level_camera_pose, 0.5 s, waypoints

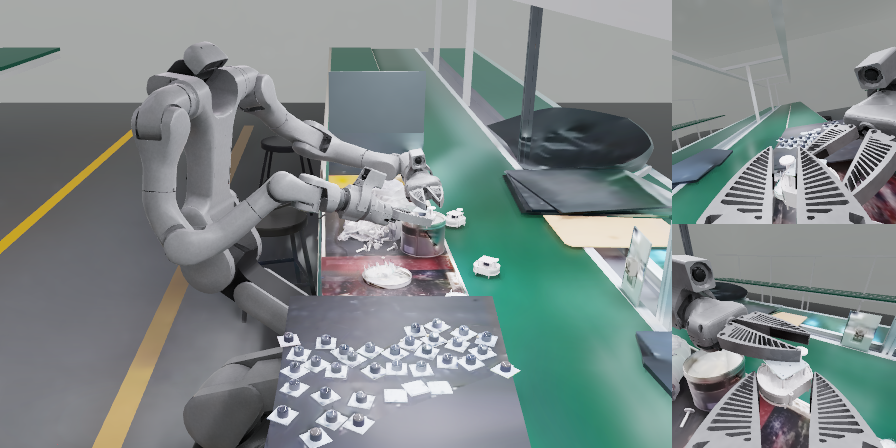R 216 650 1824, 84 35 42, 47 -6 -88, 71. L 251 612 1830, 7 3 -100, -98 17 -6, 29. Camera 818, 0 34 94, 100 0 0
R554663706584535542547494412071 L563653707507503400402517494029

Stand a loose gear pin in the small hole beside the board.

R556663705585534540545492411048 L561648720506503400402518494030
